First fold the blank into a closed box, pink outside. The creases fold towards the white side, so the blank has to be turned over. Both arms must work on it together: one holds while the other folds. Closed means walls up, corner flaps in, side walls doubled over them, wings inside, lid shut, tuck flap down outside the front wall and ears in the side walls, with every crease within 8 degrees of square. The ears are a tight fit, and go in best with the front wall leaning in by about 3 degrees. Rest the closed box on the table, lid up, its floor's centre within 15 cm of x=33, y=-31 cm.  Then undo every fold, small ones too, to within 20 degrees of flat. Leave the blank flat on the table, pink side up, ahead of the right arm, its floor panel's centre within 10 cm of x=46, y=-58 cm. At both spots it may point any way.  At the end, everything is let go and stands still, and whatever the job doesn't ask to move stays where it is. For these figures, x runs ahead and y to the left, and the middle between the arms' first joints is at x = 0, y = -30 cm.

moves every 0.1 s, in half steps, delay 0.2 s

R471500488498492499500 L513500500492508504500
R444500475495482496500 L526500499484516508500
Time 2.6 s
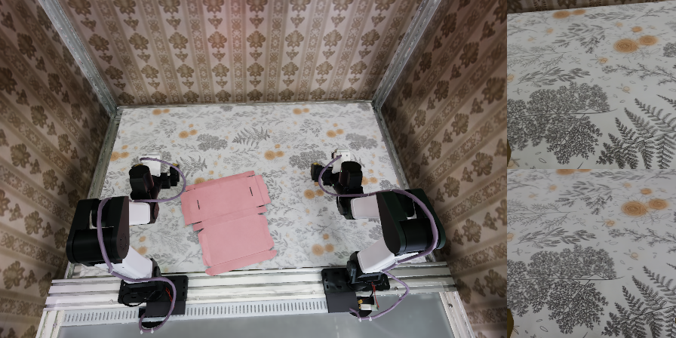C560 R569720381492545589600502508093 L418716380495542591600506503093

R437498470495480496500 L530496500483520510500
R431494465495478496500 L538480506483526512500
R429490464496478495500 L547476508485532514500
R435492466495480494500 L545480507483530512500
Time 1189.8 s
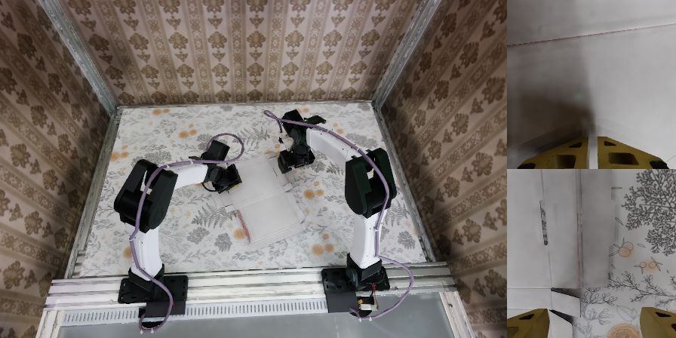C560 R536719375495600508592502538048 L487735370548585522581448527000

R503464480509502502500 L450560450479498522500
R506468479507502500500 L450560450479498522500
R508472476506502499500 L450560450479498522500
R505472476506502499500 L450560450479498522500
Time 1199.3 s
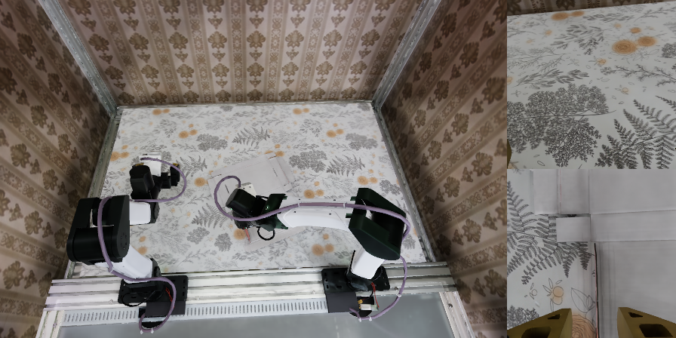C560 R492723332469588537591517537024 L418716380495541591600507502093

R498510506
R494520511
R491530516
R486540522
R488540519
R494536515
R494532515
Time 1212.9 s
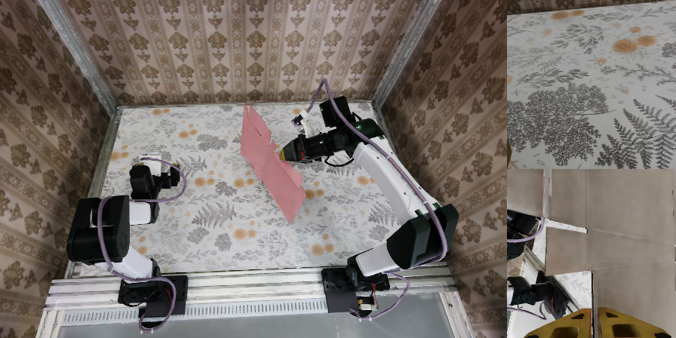C560 R522670356422561511561572534001 L418717380495542591600507502093

R549520512495508496499
R545518507497506498499
R540520503495504496499
R534520498495504496499
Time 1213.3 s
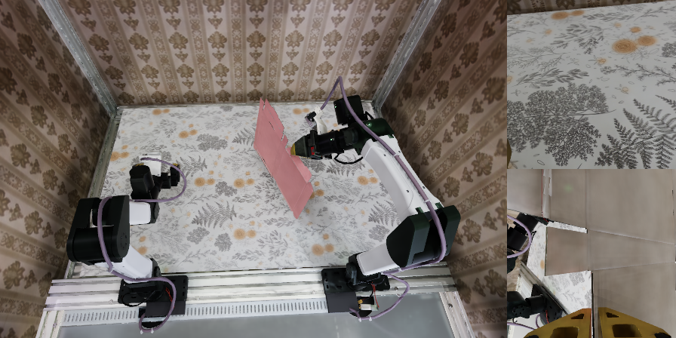C560 R530672361423561518564572529001 L418717380495542591600507502093

R528518496495502496499
R517516490494498498499
R514514491494498498499
R513514490494498498499
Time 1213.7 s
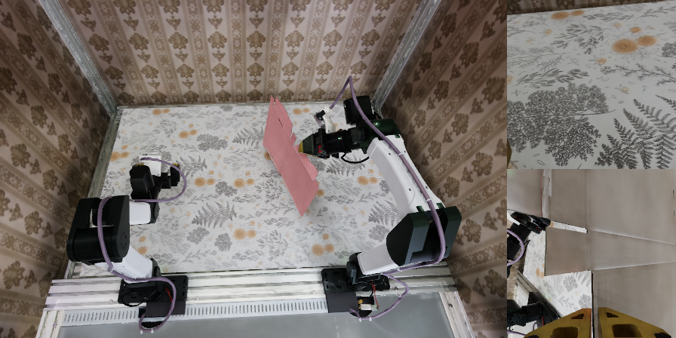C560 R535673363424562521565571526001 L418717380495542591600507502093

R516516492494500498499
R519518492494500498499
R519518492495500496499
R513516490495498496499
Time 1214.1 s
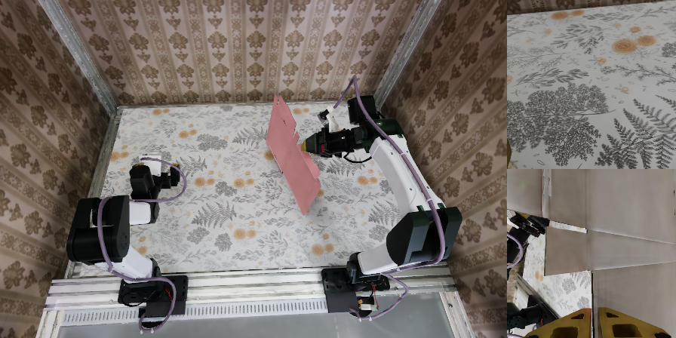C560 R537673364424561523565572524001 L418717380495542591600507502093

R507514488495496496499
R502514487494496498499
R502514487494496498499
R502514487494496498499
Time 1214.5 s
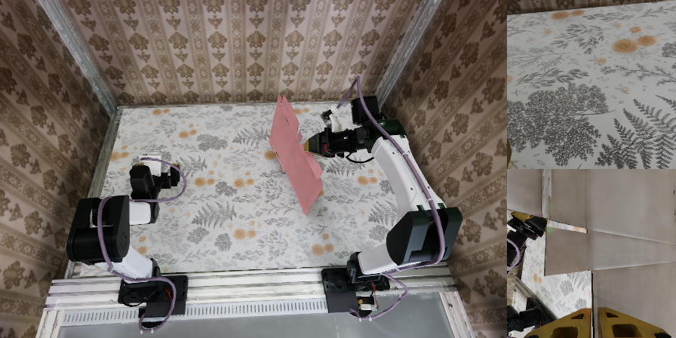C560 R538673364425561524566571524001 L418717380495542591600507502093

R502514487494496498499
R502512487494496498499
R500510490
R499506494
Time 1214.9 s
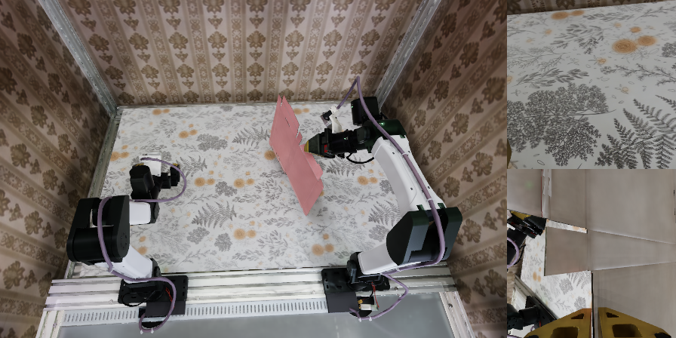C560 R538674364425562523566571524001 L418717380495542591600507502093

R500506497
hold
hold
hold
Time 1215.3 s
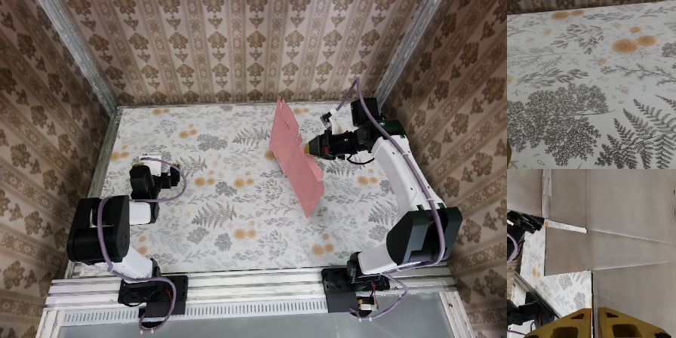C560 R538674362425562521566571524001 L418717380495542591600507502093

hold
R499484502
R500466500
R499448502
R499434504
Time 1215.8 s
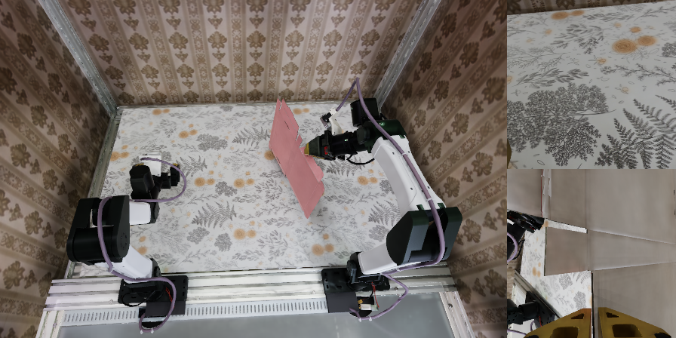C560 R539674362425563520566572523001 L418717380495542591600507502093

R499434504
R499440502
R497462510497508500499
R496480519497516500499
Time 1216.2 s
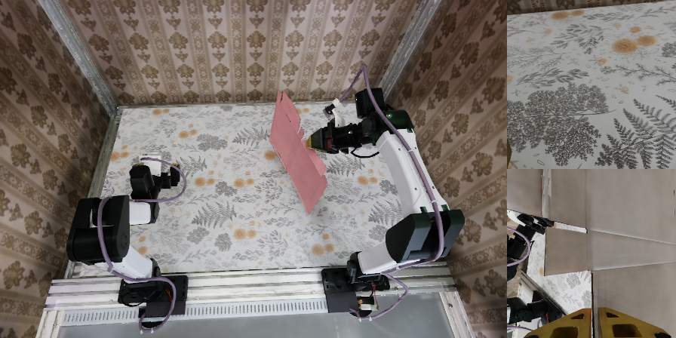C560 R538664362425562522566571525001 L418717380495542591600507502093

R493492525496524502499
R493492535499528502499
R491490541504530501499
R490482540508532499499
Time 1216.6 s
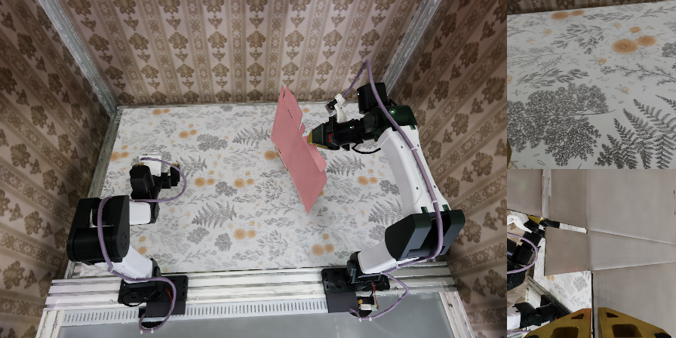C560 R538663364425562524566573516001 L418717380495542591600507502093

R491476541513534500499
R492472544514534501499
R495472546514534501499
R495472549513536502499
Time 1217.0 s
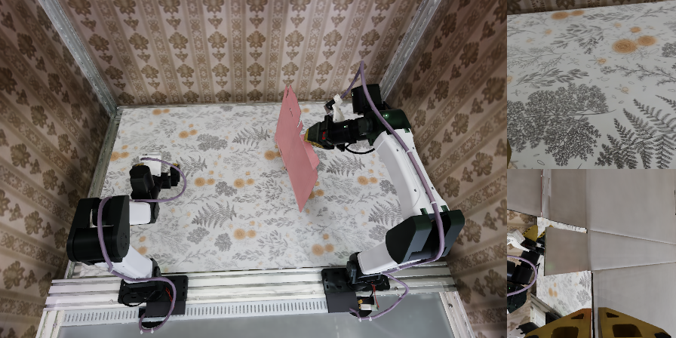C560 R536664367428563530568573508001 L418717380495542591600507502093

R495474549513536502499
R495470549513536502499
R495466549516536502499
R495464549516536502499
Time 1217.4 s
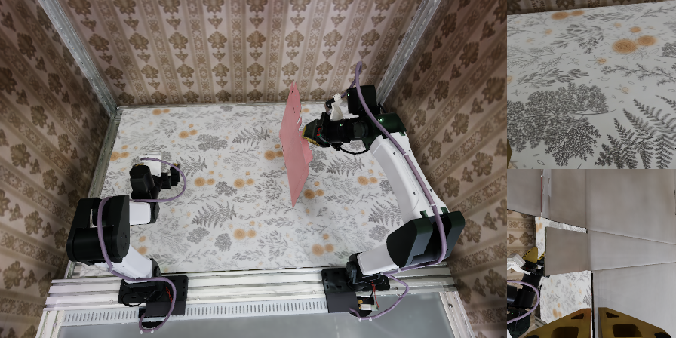C560 R535665371433563538568573498001 L418717380495542591600507502093

R495466549516538502499
R497464550518538503499
R499464552518538503499
R499464552518540503499
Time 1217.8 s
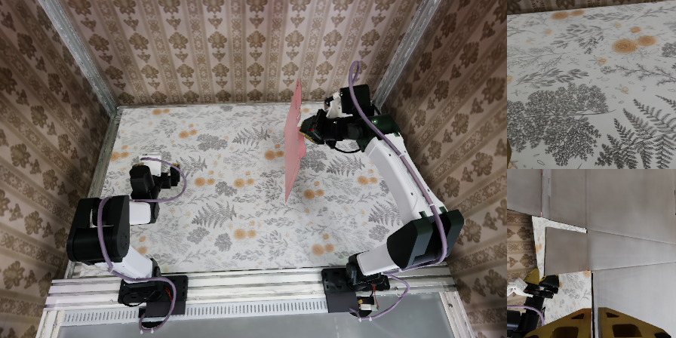C560 R533665375439564547568573489001 L418717380495542591600507502093

R499462552518540503499
R497464553516540505499
R501466556516540505499
R501468558516540505499
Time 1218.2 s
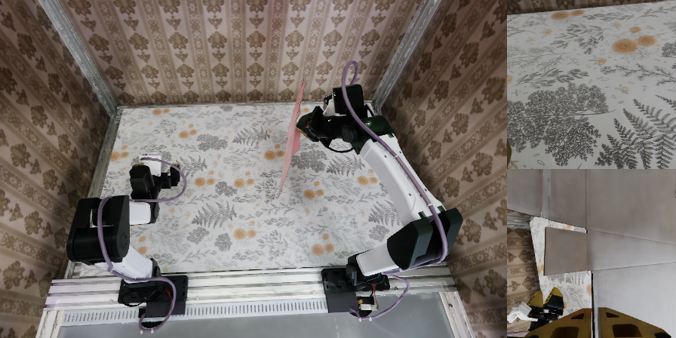C560 R531664378446563555566573481001 L418717380495542591600507502093

R498468559516538505499
R497470558516536505499
R498468556516532505499
R499462554516532505499
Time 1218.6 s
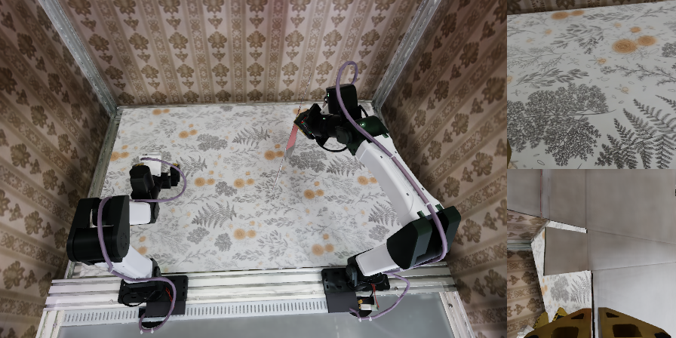C560 R531664381452563561563573474001 L418717380495542591600507502093

R497456553518532506499
R496450552521530506499
R497448548521526506499
R499448542521520506499
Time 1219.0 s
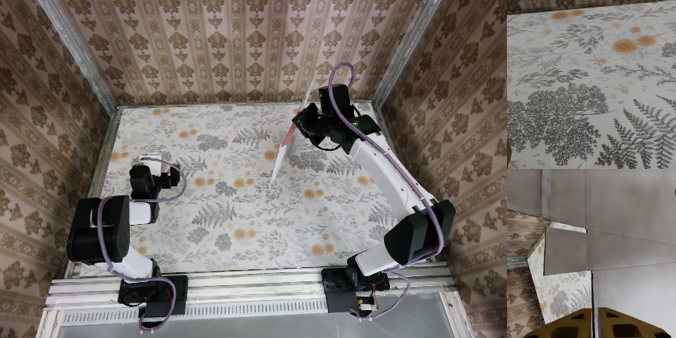C560 R530666384459565564561572466001 L418717380495542591600507502093

R498450539521516506499
R498450536521514506499
R496452535521514506499
R496452535521512506499
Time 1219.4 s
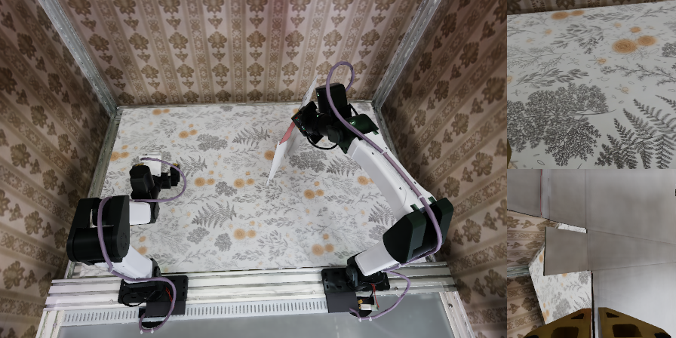C560 R530666386462565566559572464001 L418717380495542591600507502093

R497456530519510504499
R499468522515508504499
R500482513509506502499
R501494506
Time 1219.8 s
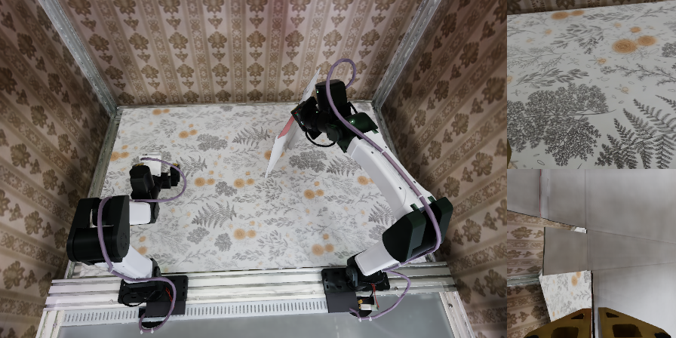C560 R530661390464558573556576467001 L418717380495542591600507502093

hold
hold
hold
hold
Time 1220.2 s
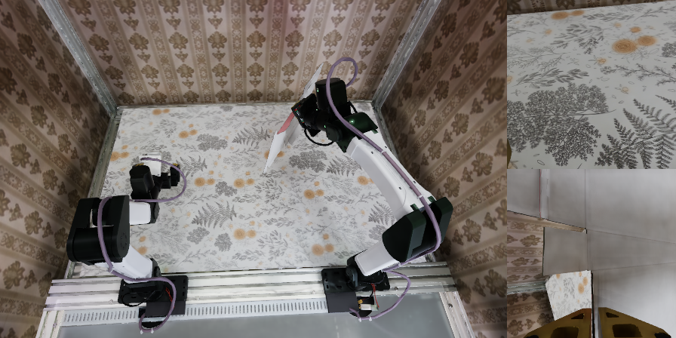C560 R530660390465557574556577468001 L418717380495542591600507502093

hold
hold
hold
L526488492501506498500
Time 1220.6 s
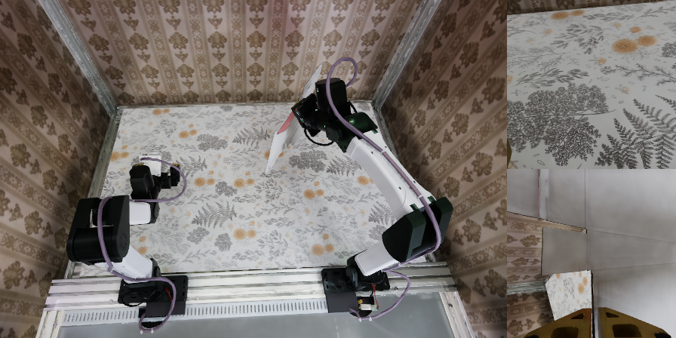C560 R530660391465557574556577468001 L418717380495542591600507502093

L554476485504510498500
L570470477505514496500
L578470474505514496500
L573478470501512496500
L569484472501510496500
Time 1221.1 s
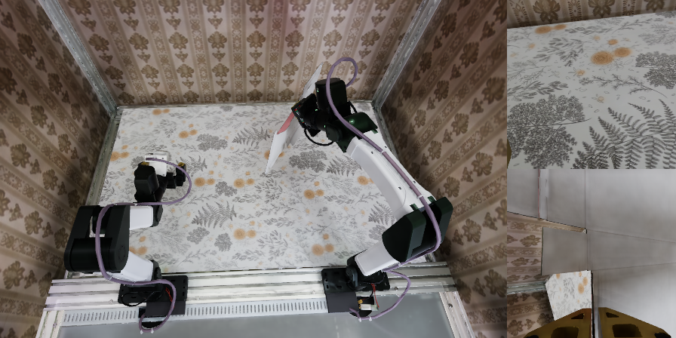C560 R530660391465557574556577468001 L428710379503537593600506494093

L569486469501510496491
L569492469498508496491
L567492468498508496495
L567492468501508496490
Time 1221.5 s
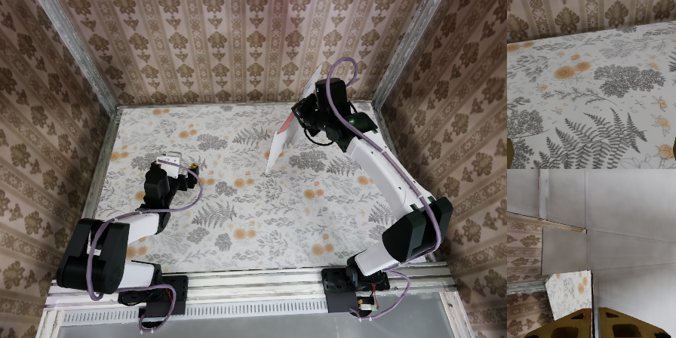C560 R530660391465557574556577468001 L440706375512534593599505486087

L565496467501508496490
L564500468501506498495
L566498469502506497490
L566494469505506496490
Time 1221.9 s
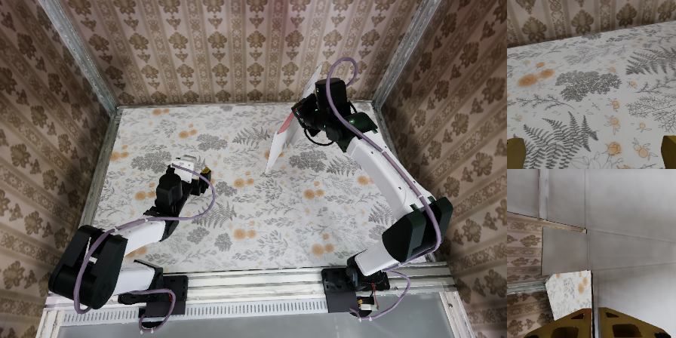C560 R530660391465557574556577468001 L455703370523532592597503475075

L562492471506506495495
L563490473509506494491
L567490475509506494491
L568494476509506494494
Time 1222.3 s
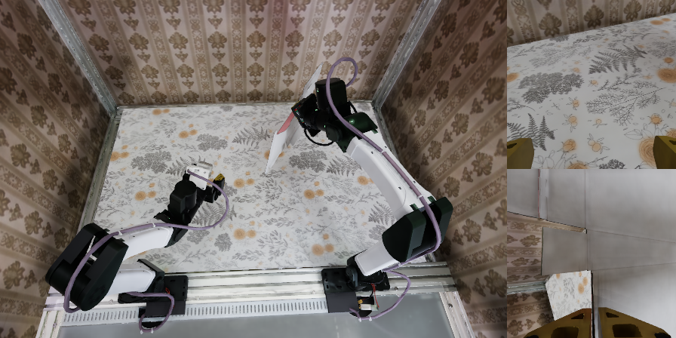C560 R530660391465557574556577468001 L467703365530530591595503468064

L568498476508506493490
L571494479509506492490
L570488480512506491495
L576482482513506490490
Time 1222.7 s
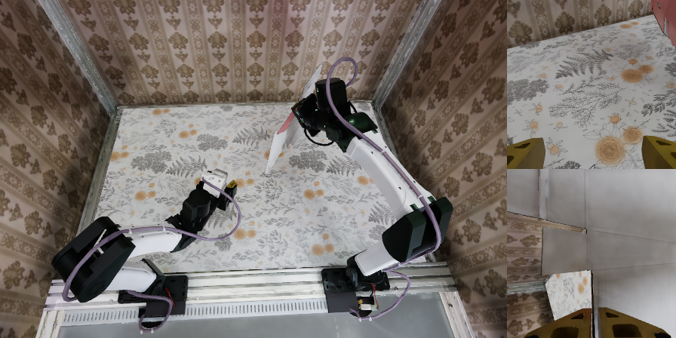C560 R530660390465557574556577468001 L480704358539528588591504459048

L579474485514508488490
L582470487514508485495
L584472486514508485490
L582476484512508487490
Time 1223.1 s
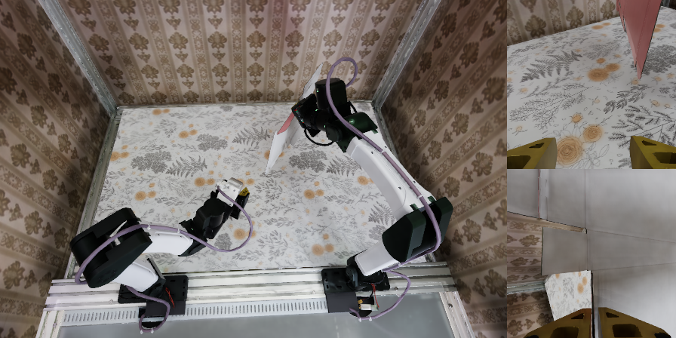C560 R530660390465557574556576467001 L493705353546525585587504451038

L578478484511506488495
L554478491510502490500
L546480495510502490491
L541484496509502492490
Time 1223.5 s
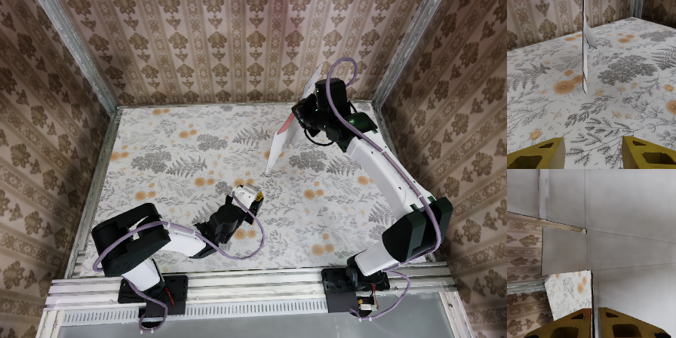C560 R530660390465557574556576467001 L505704348553520582583503445029

L544488495508502493494
L542488494506502495500
L535488497506502495500
L528490499506500495500
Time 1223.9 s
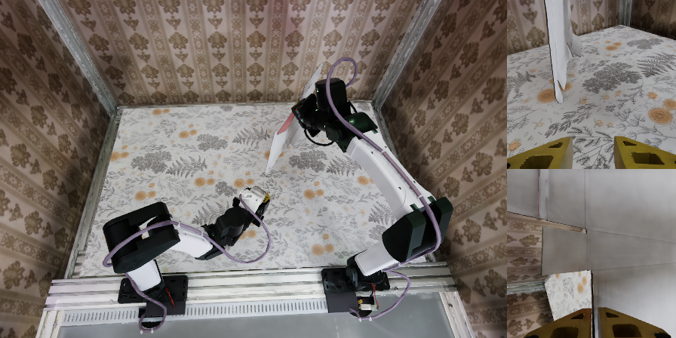C560 R530660390465557574556576467001 L510703347556517581582502443020

L526494499507500498500
L526494499507500498500
L528494499507502498500
L526494499507500498500
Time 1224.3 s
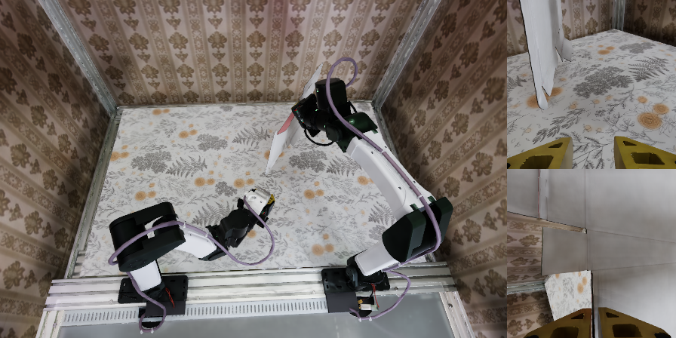C560 R530660390465557574556576467001 L513703346557516580581502442019

L520494500506500499491
L516494502506500499491
L512494504506498499495
L511494506
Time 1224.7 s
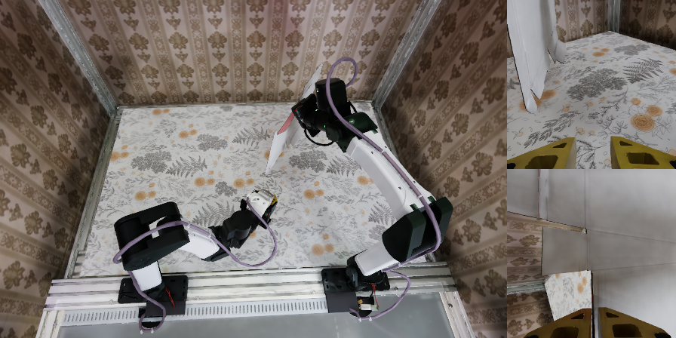C560 R530660390465557574556576467001 L515703345558515580580502441011

L511494506
L512496504
L508496503503498500490
L504498501502500501490
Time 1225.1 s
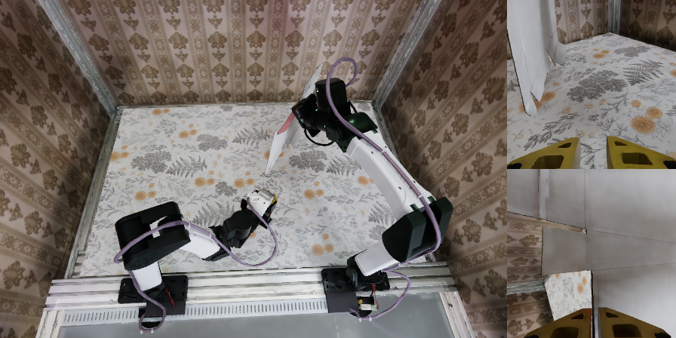C560 R530660390465557574556576467001 L516702346558514580581502441011

hold
hold
hold
hold
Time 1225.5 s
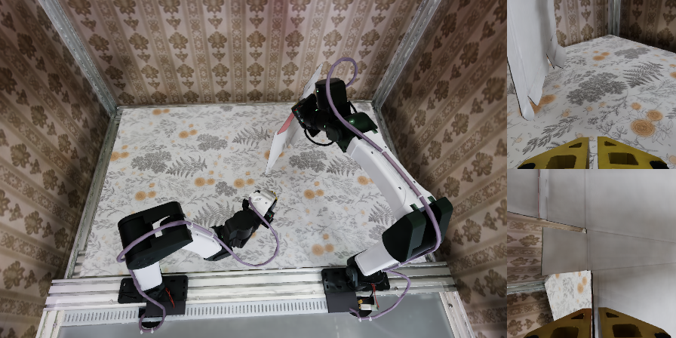C560 R530660390465557574556576467001 L517702346558513580581503441000

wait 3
L514500521
L529500542
L542504557
L542516564
L539524555497504508500
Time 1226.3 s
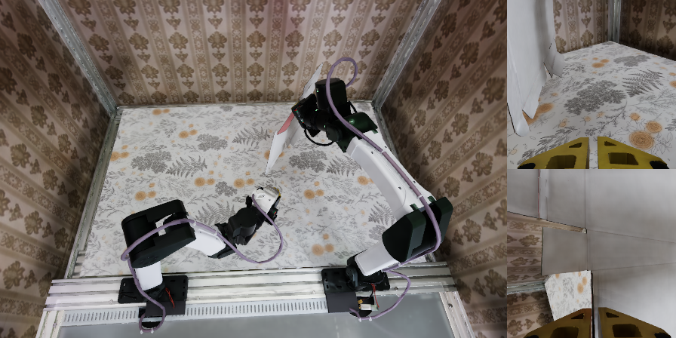C560 R530660390465557574556576467001 L520700349558510581581501442000

L536528545496506509500
L531528536494506511500
L520526523493506510500
L516526519494506508500
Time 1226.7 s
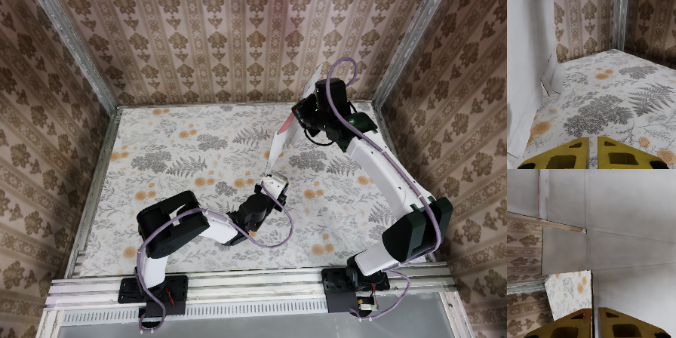C560 R530660390465557574556576467001 L526699359556509582582501443000

L515528516494506508500
L514530518494506508500
L512526517494504508500
L511524516494504508500
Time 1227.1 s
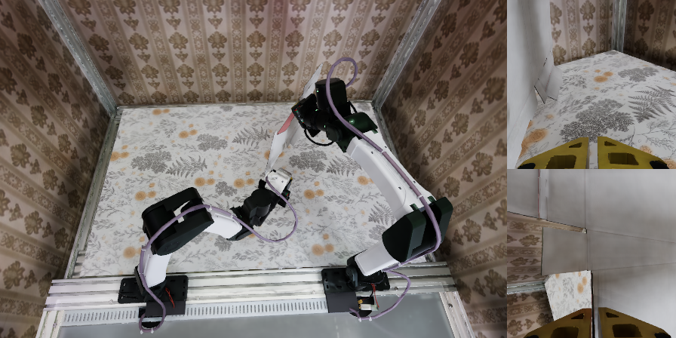C560 R530660390465557574556576467001 L529699362557509582582501443000

L512524517494504508500
L512526517494504508500
L509528514494504508500
L504528508494504508500
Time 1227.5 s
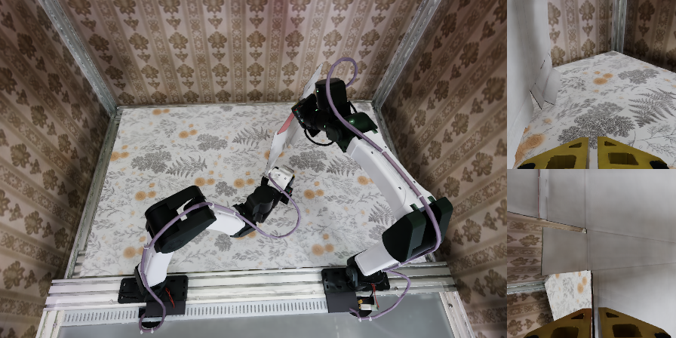C560 R530660390465557574556576467001 L531699365557509582582501443000

L502528504494504508500
L500526503494504508500
L500524503494504508500
L500524503495504506500
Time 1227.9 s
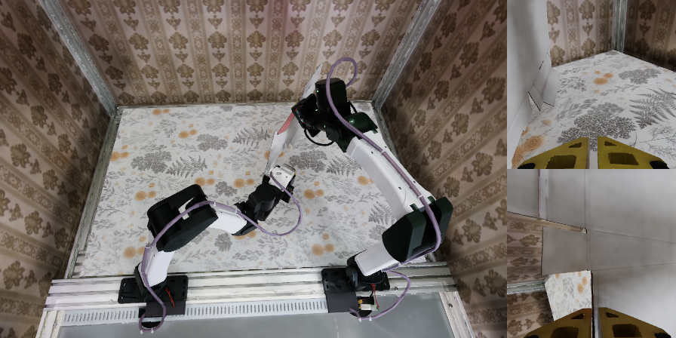C560 R530660390465557574556576467001 L532699366557510582582501443000

L500520503495504506500
L502514501
L500506500
hold
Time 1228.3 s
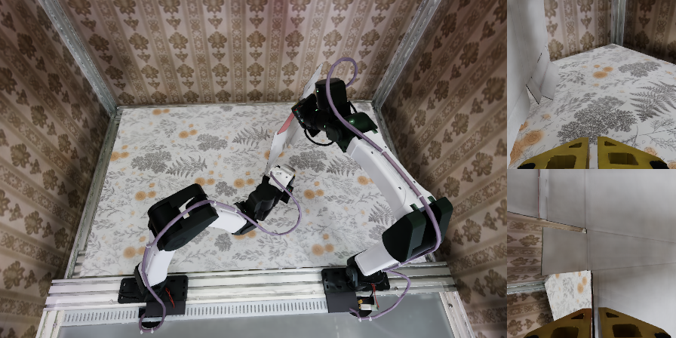C560 R530660390465557574556576467001 L532703366558514580581502441000

hold
R509502494
R520504487
R528508483
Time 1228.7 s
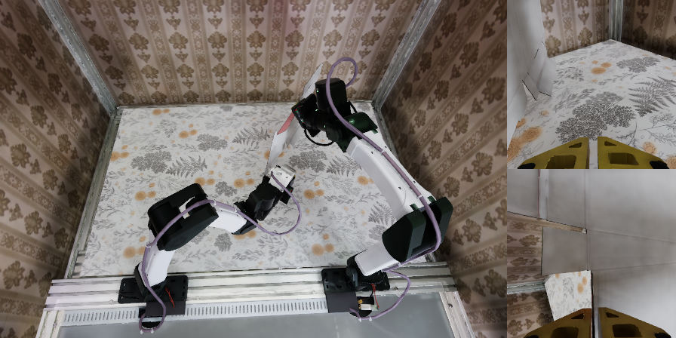C560 R530660390465557574556576467001 L532703366558514580581502441000

R535510477
R541502473
R540492470
R539486469506498502499
R540488470506496502499
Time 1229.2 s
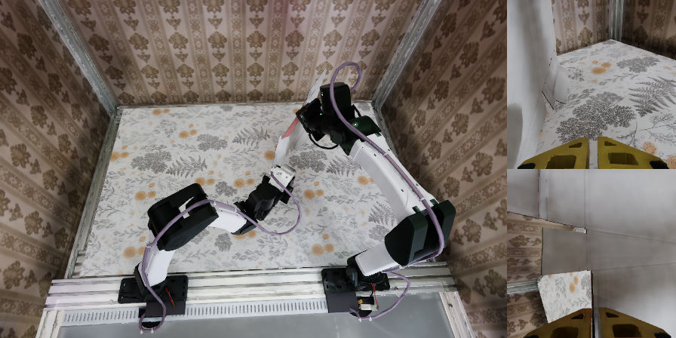C560 R535664388466560573556575465001 L532703366558514580581502441000

R540492470
R539496469
R537496468
R535496467
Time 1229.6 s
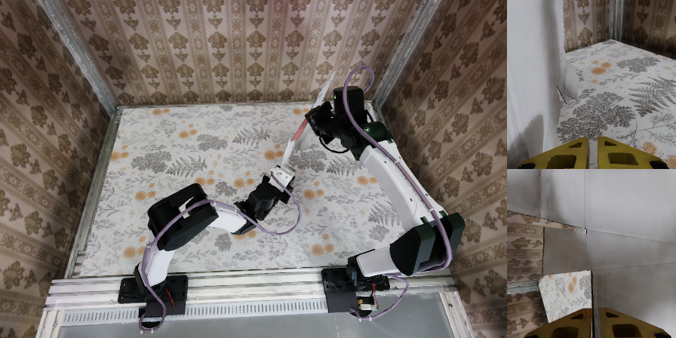C560 R541663385465558573555576466001 L532703366558514580581502441000

R537498465
R538502463
R536510462
R535516464502496501499
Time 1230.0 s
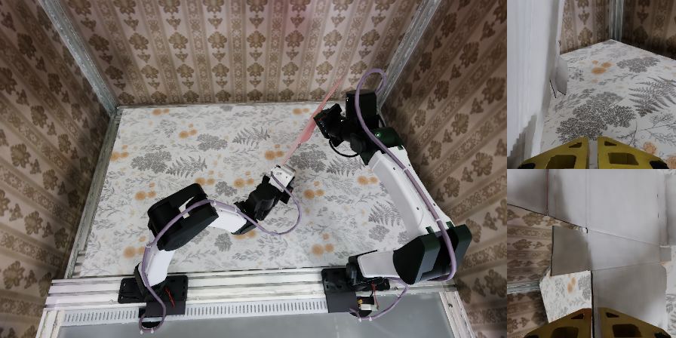C560 R546662382465557574555577467001 L532703366558514580581502441000

R533520463
R531518466502496504499
R519506474505496504499
R517502478506496505499
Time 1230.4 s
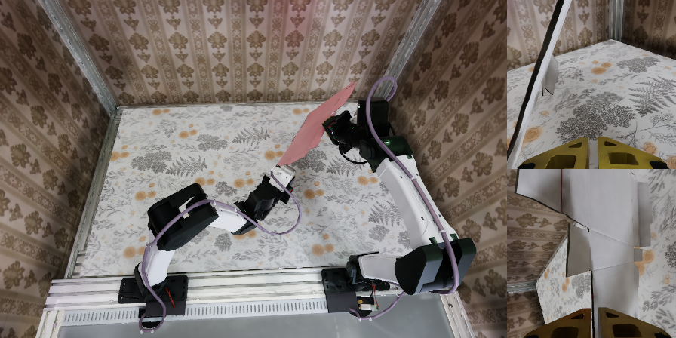C560 R553665378465558574554577465001 L532703366558514580581502441000

R514500481508494503499
R517502480508496503499
R509496484509496502499
R508496486509496502499
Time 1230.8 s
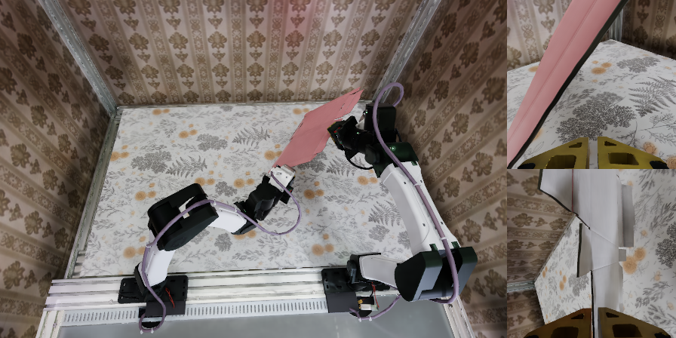C560 R556667376464558573553577465001 L532703366558514580581502441000

R508494486510496503499
R514498485509496504499
R514498485510496503499
R510496487509496502499
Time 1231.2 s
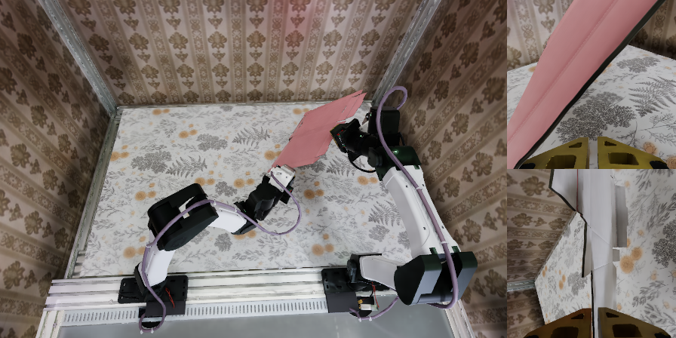C560 R558668375464557574552578465001 L532703366558514580581502441000

R503492490509496502499
R500492493509496502499
R500492493509496502499
R500492493509496502499
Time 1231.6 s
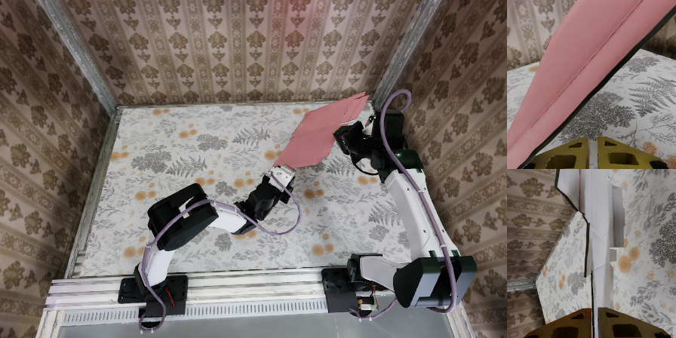C560 R559668374463557574552578466001 L532703366558514580581502441000

R500492493507496500499
R500492493507498500499
R499492494507498500499
R500496497
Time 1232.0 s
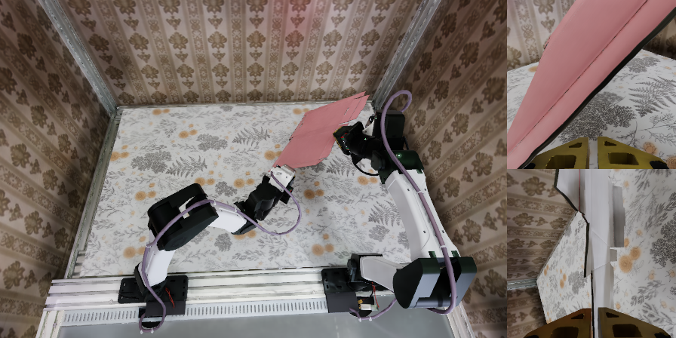C560 R559668374462555574552579467001 L532703366558514580581502441000

hold
hold
hold
hold
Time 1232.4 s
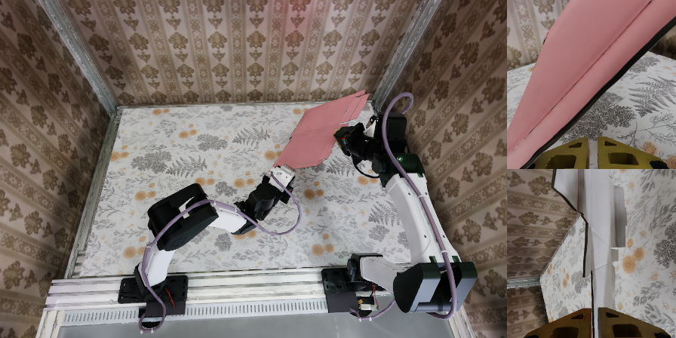C560 R559667373461553575552580470001 L532703366558514580581502441000

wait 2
R508508496
R516516492500500503499
R520522487
R518518486504498505499
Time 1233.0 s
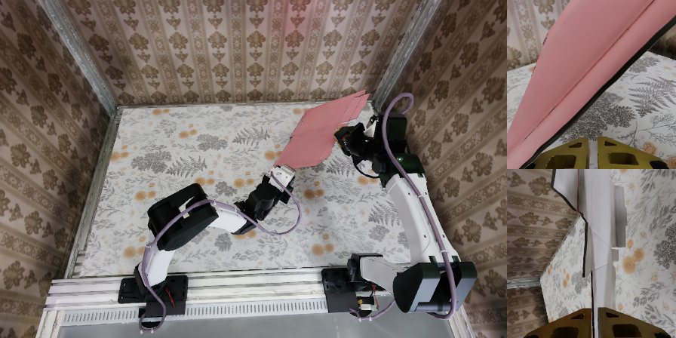C560 R560669373462554575551580469001 L532703366558514580581502441000

R512512487506496505499
R511508488506496505499
R511508488506496505499
R513510490506496505499
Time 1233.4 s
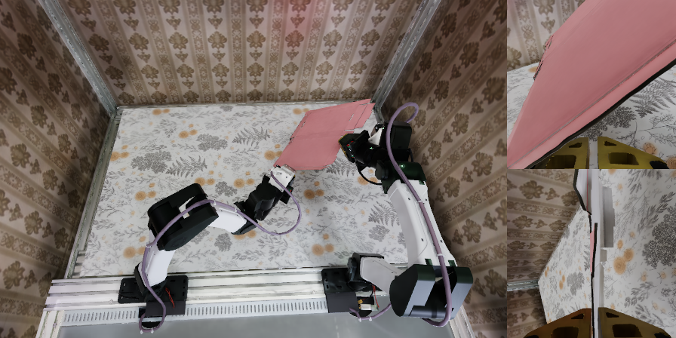C560 R564673371462553576549581468001 L532703366558514580581502441000

R514512488506496505499
R512512487506496505499
R508514489506494505499
R506514489506494505499
